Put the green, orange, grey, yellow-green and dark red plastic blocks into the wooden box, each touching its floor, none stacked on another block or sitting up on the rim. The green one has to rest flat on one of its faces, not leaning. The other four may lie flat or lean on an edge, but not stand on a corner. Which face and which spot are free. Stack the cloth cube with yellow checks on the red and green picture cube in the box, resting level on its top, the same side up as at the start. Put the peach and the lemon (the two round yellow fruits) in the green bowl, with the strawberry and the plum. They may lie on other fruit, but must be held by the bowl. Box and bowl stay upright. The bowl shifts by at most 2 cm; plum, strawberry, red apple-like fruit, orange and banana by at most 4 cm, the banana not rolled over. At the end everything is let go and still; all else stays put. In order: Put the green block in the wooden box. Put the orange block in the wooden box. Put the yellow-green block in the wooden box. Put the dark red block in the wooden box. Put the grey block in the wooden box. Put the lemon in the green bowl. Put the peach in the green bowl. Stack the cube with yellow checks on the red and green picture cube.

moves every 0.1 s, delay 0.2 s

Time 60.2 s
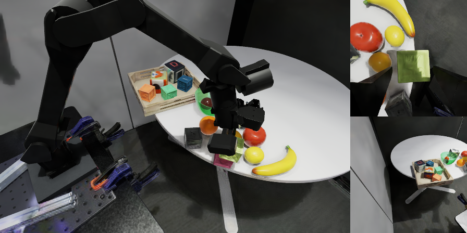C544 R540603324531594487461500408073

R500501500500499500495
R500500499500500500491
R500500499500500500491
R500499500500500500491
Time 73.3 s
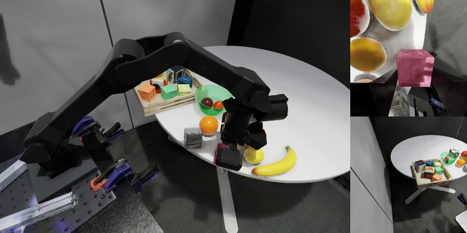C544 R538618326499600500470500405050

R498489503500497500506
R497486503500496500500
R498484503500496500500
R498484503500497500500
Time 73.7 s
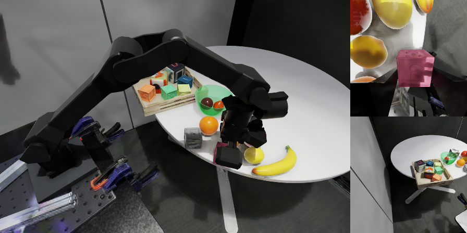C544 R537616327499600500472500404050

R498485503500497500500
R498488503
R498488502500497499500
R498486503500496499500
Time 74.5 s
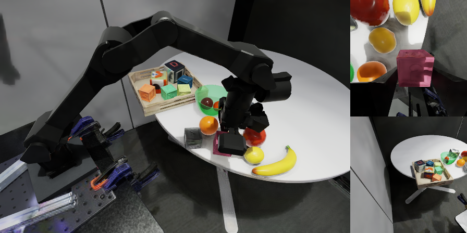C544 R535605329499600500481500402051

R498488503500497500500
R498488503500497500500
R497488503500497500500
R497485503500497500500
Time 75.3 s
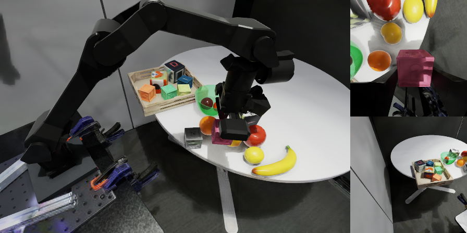C544 R533594332499600500490500401051

R499494501
hold
hold
hold
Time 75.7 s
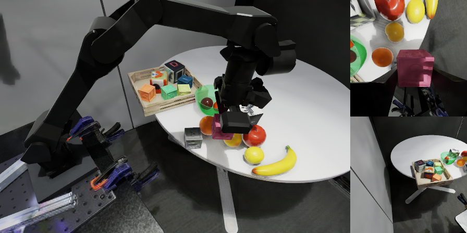C544 R533590332499600501492500400051

hold
R499500502500498500500
R498501509500493500500
R494502517500487500500
R491503526500481500500
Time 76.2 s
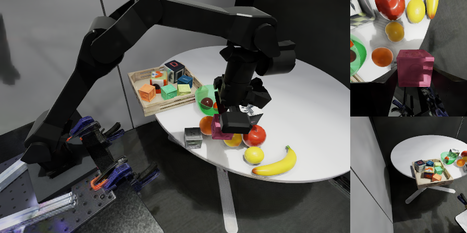C544 R533591333499600500494500400051

R487504534500475500500
R483505539500469500500
R479506544500465500500
R475506546500462499500
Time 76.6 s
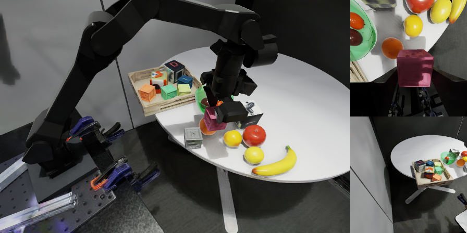C544 R528592344499600500524501403051

R471507548500460499500
R466508548500458500500
R463508546500457500500
R461507543500456499500
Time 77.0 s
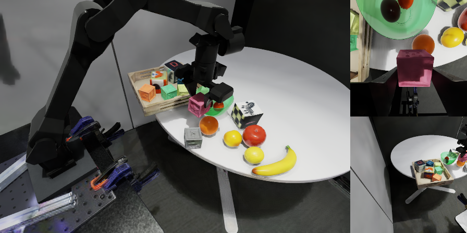C544 R518595363499600501570501429051

R459508540500457499500
R458508536500458499500
R458508532500461500500
R460507528500464500500
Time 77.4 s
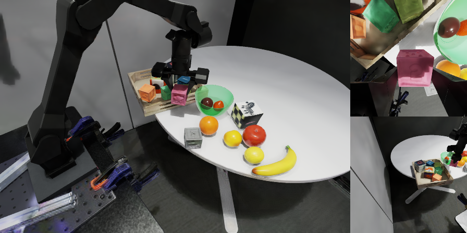C544 R502598380499600501598501482051

R464506522500467499500
R468505518500471499500
R474504514500477500500
R481502509500484500500
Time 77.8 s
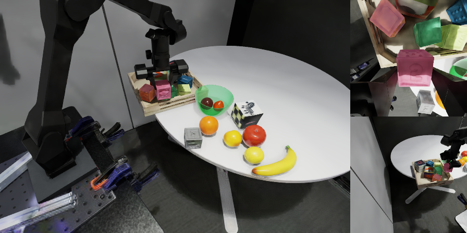C544 R488600389499600501597501526051

R489502505500490500500
R496500502501496500500
hold
hold
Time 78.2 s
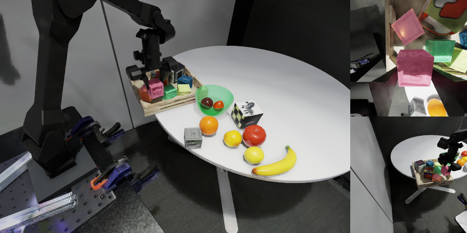C544 R480602394498600500587501550051

hold
hold
R500506500
R500512500
R500515500
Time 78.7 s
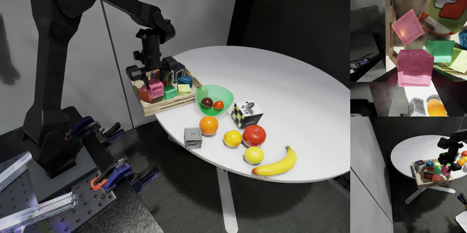C544 R480602394499600501587501550051

R500515500
R500516500499501500500
R501511500
R500511500
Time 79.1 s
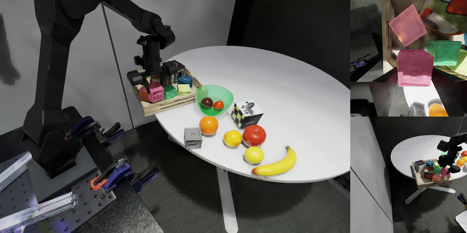C544 R480607394499600501587501550051

R500511500
R500514500
R500513500
R501512500500501500500
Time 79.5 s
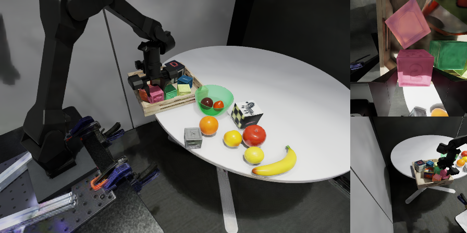C544 R480612394498600501587501549051

R500511499
R500508500
R500504500500500500514
R500501500500500500510
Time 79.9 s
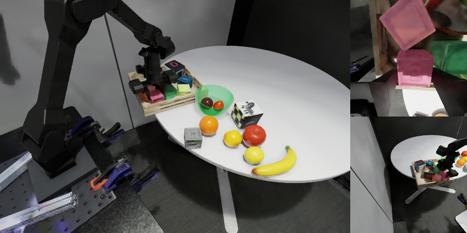C544 R480616394498600501587501549051

hold
hold
hold
hold
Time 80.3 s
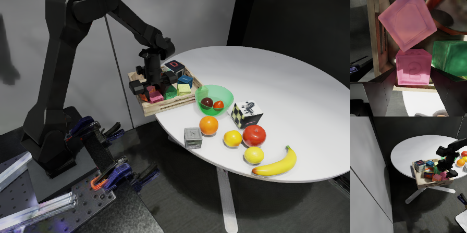C544 R480617394498600501587501549059

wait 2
R500494500
R500488500
R501484500
R500485500
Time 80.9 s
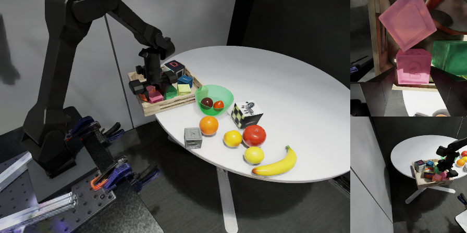C544 R480615394498600501587501549061

R500485500
R501489500
R501495500
R500498501
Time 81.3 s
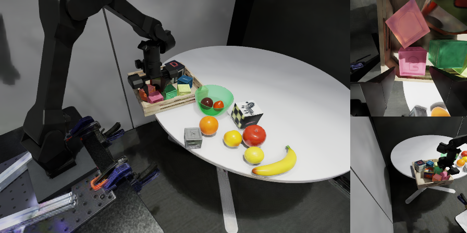C544 R480610393498600501587501548061

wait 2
R502500499500502500500
R505500496500506500500
R509499493501511499500
R514500488501517499500
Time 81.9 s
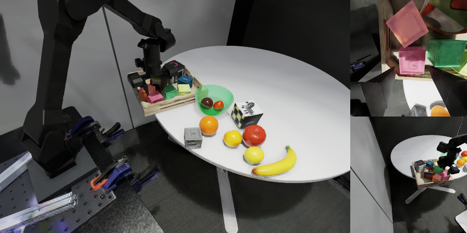C544 R480609393498600501588501547061

R518500485501522499500
R522499481501526499500
R523500478502530498500
R525500474502533498500
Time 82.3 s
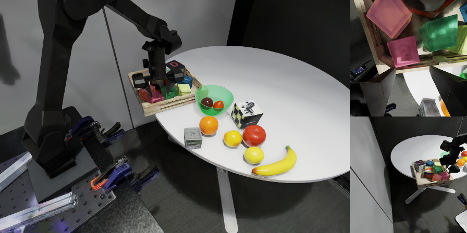C544 R486609388500600502597500523061

R526500471502536498500
R526500469503538499500
R525500467503539498500
R524499466504539498500
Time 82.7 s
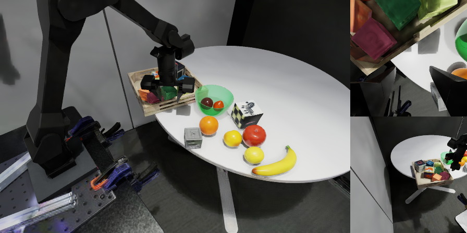C544 R496608378504600503597497477061

R522499465504538498500
R520500465504538498500
R518500466503537498500
R516500468503534499500
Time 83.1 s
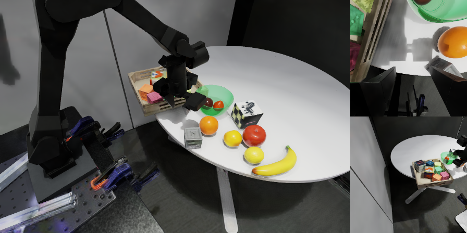C544 R504608366509600504575496434061

R514499470504531498500
R511499472504528498500
R509500475503524499500
R507500480502520499500
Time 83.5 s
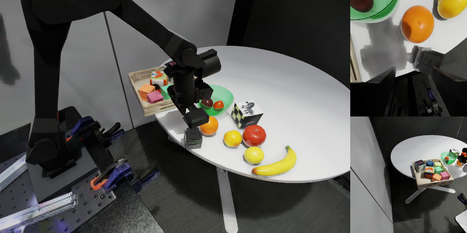C544 R511608351514599503531499405061

R504500486502515499500
R502500492501509499500
R501500497500503500500
hold
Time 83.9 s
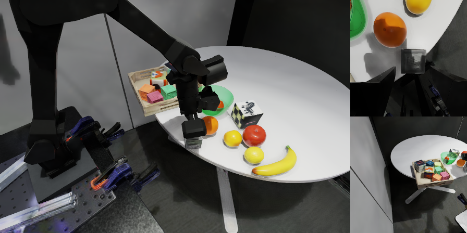C544 R513608344516599502506501400061

hold
hold
hold
R501505500500500500513
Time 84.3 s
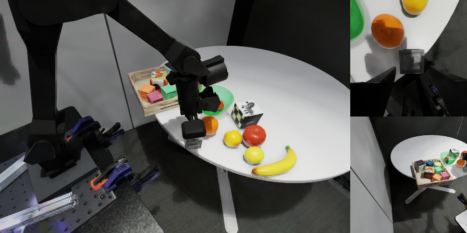C544 R514608344516599502505501400061

R501509500500500500513
R500514500500500500506
R500515500
R501516500
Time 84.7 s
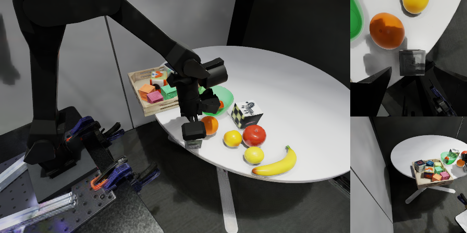C544 R514610344516599502505501400075

R502515500
R501515500
R500516500
R501512500
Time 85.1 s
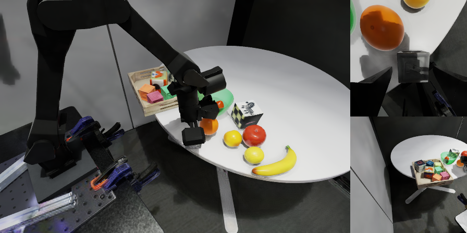C544 R514616344516599502505501400074

R501506500500500500495
R500501500500500500495
R499500500500500500491
R499500500500500500491
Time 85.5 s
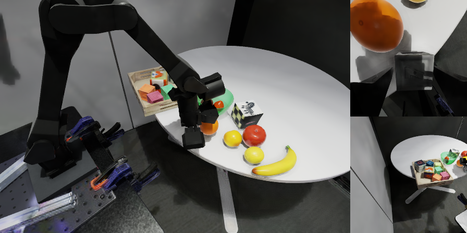C544 R515620344516599502505501400071

R499500500500500500491
R500500500500500500491
R500500500500500500491
R500500500500500500491
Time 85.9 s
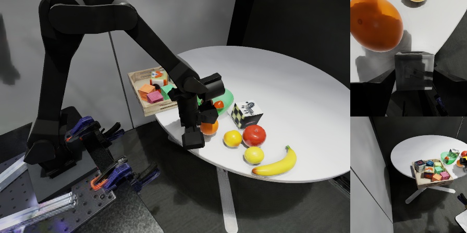C544 R514620344516599502505501400057

R501499500500500500495
R500500500500500500495
R500494500500500500495
R499488500500500500506
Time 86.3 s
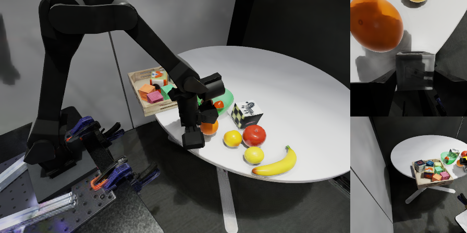C544 R514620344516599502505501400050

R500485500
R501484500
R500485499
R500488500
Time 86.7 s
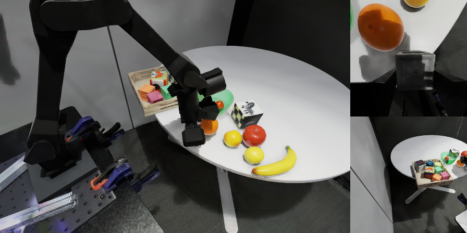C544 R514617344516599502505501400050

R500489500
R500487500
R500485500
R501485500
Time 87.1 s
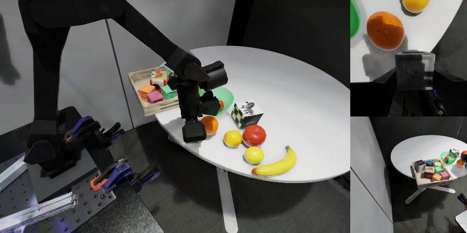C544 R514612344516599502505501400050

R500485500
R500489500
R500494500
hold
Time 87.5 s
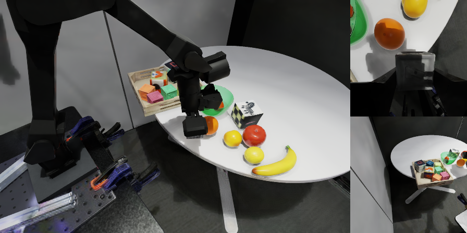C544 R514605344516599502505501400050

hold
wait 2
R501499505
R501497519500498500500
R499495539500496501500
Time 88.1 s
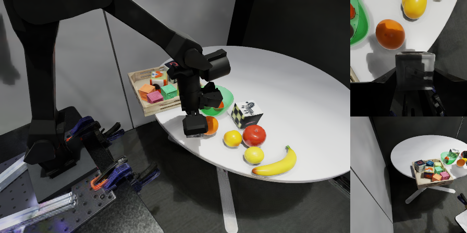C544 R515604344517599502505501400050

R495492559500495501500
R487491574500494501500
R478489585500492500500
R465489591500492500500
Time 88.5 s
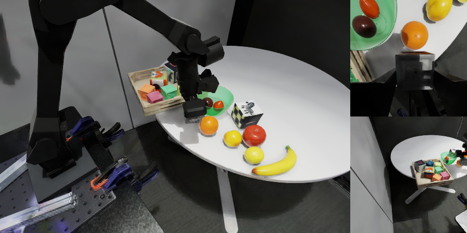C544 R513602362516599503511501401050

R452489593500492500500
R439491590500492500500
R431491581500491500500
R426493570500492500500
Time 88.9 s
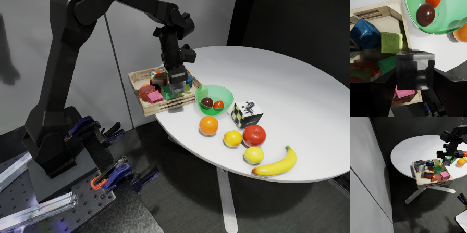C544 R498598398515599504522501402050

R429494556500493499500
R436496542500494499500
R450497528500496500500
R470498515
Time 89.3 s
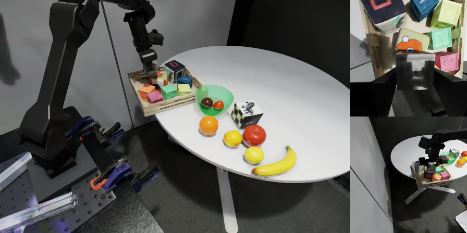C544 R469595425516599506533500406050

R489500505
hold
hold
hold
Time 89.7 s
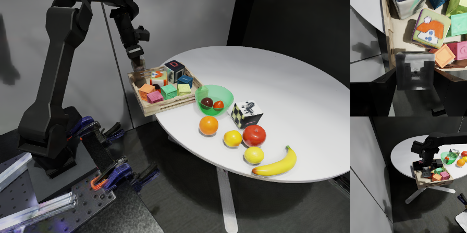C544 R458595430516599506535500406050

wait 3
R500506500
R501513500
R500516500
R500515500
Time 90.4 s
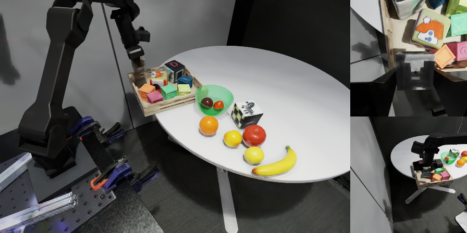C544 R458596430516599506535500406050

R500516500
R500515500
R499516500
R499515500
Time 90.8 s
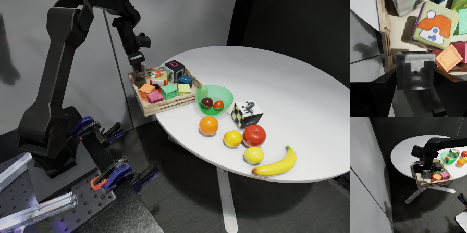C544 R458602430516599506535500406050

R500510500
R500510500500499499500
R500513500
R500516500
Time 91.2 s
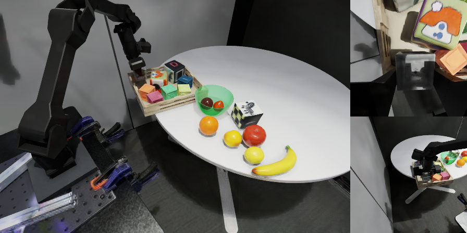C544 R458607430516599506535500406050

R500515500
R499515500
R499515500
R500515500
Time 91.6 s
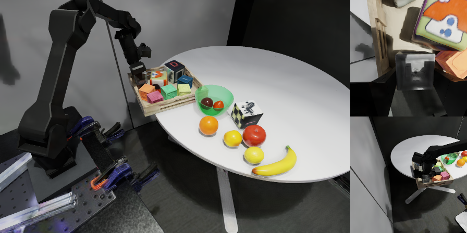C544 R458613430517598506536500407050

R500515500
R500511500
R500504500500500500514
R500500500500500500510
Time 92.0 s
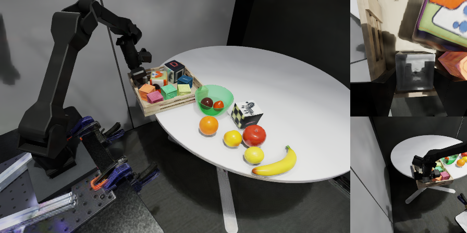C544 R458618430517598506536500407050

R500500500500500500505
hold
hold
hold
